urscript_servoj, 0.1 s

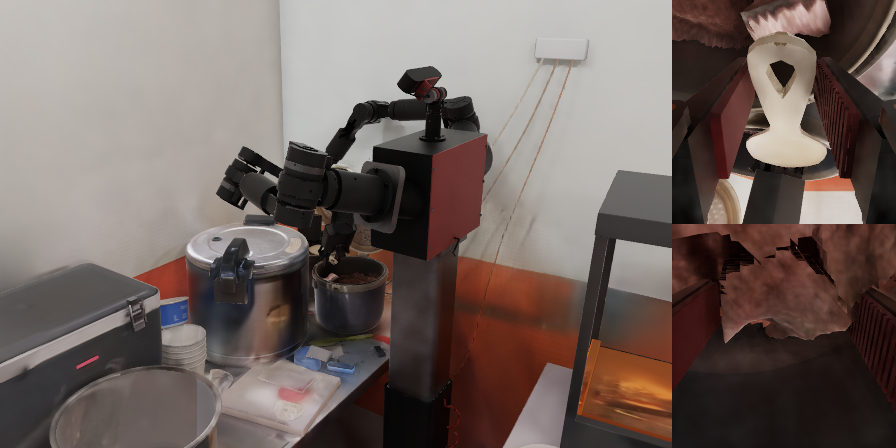R joints -9 67 114 46 10 42 87, 540 -237 98, -8 19 -98, -99 11 11, 64. L joints -8 91 20 -102 -38 63 59, 343 -117 232, 48 -40 -78, 55 83 -9, 32. Camera -763 1386 1045, 55 -76 -34, -81 -59 0
servoj([-0.1522, 1.1682, 1.9922, 0.7951, 0.1750, 0.7372, 1.5146]) # right
rq_move(65) # right
servoj([-0.1323, 1.5800, 0.3413, -1.7768, -0.6653, 1.1063, 1.0343]) # left
rq_move(158) # left

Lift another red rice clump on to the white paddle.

servoj([-0.1353, 1.1682, 1.9811, 0.8378, 0.1765, 0.6898, 1.5392]) # right
rq_move(61) # right
servoj([-0.1346, 1.5865, 0.3397, -1.7748, -0.6661, 1.1073, 1.0352]) # left
rq_move(255) # left
